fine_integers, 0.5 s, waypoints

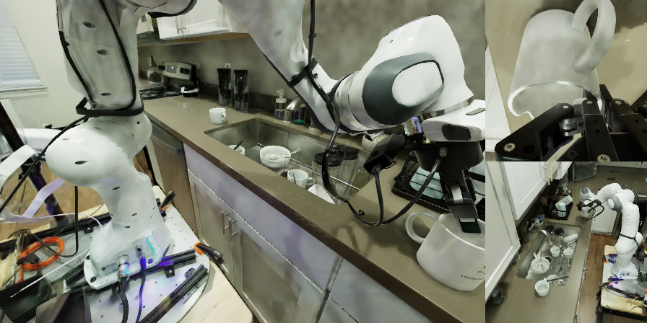R 434 -552 86, 10 -52 -85, 98 18 0, 9. Camera -21 -494 348, 54 68 -49, 78 -63 -1
43407,-55209,8570,17085,20481,-4903,869

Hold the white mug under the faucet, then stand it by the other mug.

43321,-53840,13041,17090,20509,-4894,18
